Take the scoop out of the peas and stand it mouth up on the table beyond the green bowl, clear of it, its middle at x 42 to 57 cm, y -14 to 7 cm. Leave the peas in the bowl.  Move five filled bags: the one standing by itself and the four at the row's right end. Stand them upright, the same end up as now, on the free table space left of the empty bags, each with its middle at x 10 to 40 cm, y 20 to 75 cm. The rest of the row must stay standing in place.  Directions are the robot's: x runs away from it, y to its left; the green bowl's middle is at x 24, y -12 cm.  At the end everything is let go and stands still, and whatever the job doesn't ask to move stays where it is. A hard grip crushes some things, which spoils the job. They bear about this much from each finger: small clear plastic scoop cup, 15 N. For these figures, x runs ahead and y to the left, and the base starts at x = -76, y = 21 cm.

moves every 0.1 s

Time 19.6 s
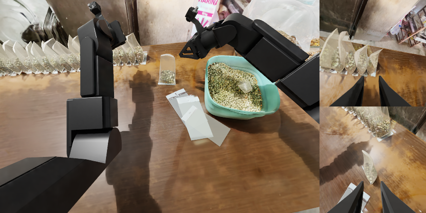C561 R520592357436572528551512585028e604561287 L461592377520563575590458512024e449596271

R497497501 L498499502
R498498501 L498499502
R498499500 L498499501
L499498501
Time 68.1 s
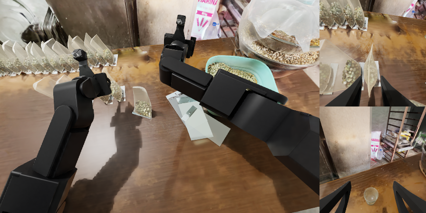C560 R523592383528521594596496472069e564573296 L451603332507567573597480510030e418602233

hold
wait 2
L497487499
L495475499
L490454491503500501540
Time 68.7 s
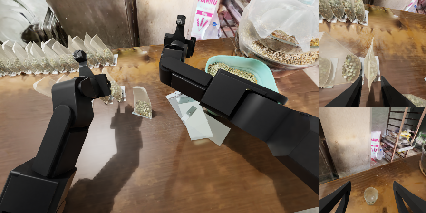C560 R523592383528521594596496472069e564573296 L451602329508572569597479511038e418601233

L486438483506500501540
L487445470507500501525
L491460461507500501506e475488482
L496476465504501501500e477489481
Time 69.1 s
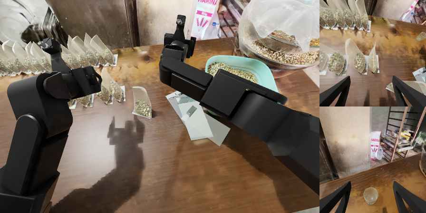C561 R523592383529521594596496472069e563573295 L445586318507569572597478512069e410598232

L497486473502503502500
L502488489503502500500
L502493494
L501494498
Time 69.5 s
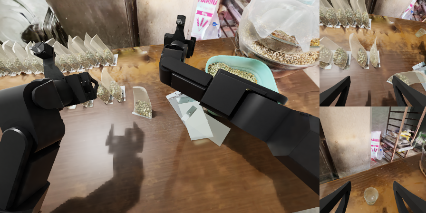C560 R523592383528521594596496472069e564573296 L446585313507569572597479511069e408597228

L500494498
L500494498
L500496498
L499497499
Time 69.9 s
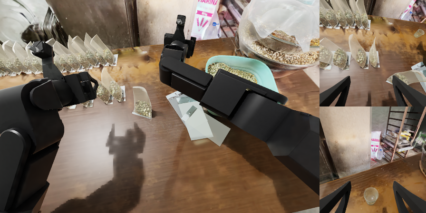C560 R523592383528521594596496472069e564573296 L446584313507568573597479510069e408597228

hold
hold
hold
hold
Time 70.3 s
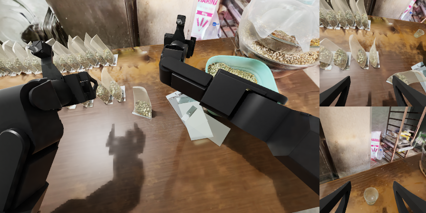C560 R523592383528521594596496472069e564573296 L446583313507568573597479510069e408596228

hold
hold
hold
hold
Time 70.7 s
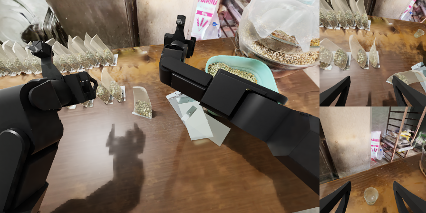C560 R523592383528521594596496472069e564573296 L446583313507568573597479510069e408596228

hold
hold
hold
hold
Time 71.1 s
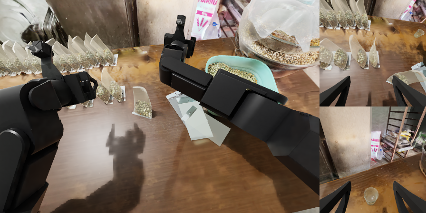C560 R523592383528521594596496472069e564573296 L446583313507568573597479510069e408596228

done
